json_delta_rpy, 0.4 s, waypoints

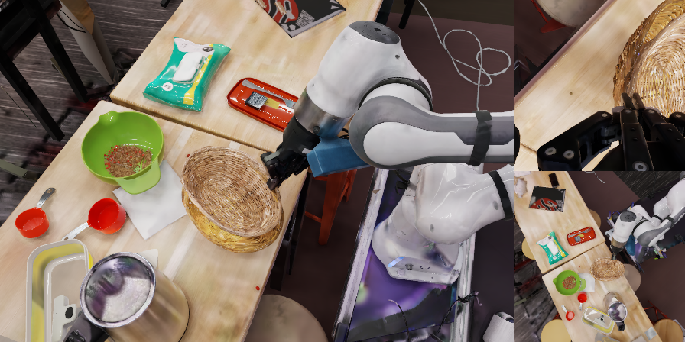R 314 100 153, 30 32 -90, 63 65 44, 5. Camera 215 482 848, 17 -49 -86, -95 -33 -1

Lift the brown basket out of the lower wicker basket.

{"arm": {"position": {"x": 1.2, "y": -1.9, "z": -2.1}, "rotation": {"roll": -0.3, "pitch": 0.1, "yaw": 0.0}, "grip": 0.00}}
